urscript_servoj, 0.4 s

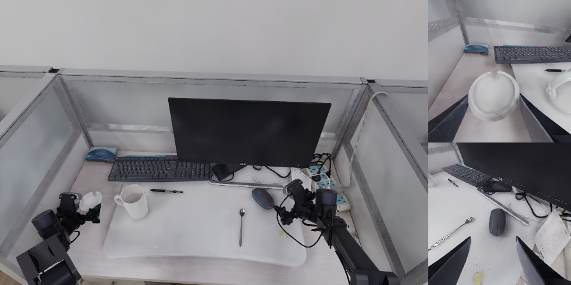R joints 1 95 63 -5 -36 -25, 452 -190 161, 61 60 -52, 70 -72 -1, 78. L joints 48 101 50 20 46 16, 388 533 111, 92 -7 -38, -1 -99 15, 87. Camera -114 0 1009, 70 7 -71, 11 -99 0
servoj([0.0255, 1.6611, 1.1062, -0.0941, -0.6266, -0.4297]) # right
rq_move(30) # right
servoj([0.8340, 1.7696, 0.8723, 0.3417, 0.8023, 0.2775]) # left
rq_move(2) # left

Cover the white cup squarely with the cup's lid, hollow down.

rq_move(28) # right
servoj([0.7940, 1.6423, 0.8365, 0.2768, 0.8339, -0.1107]) # left
rq_move(122) # left
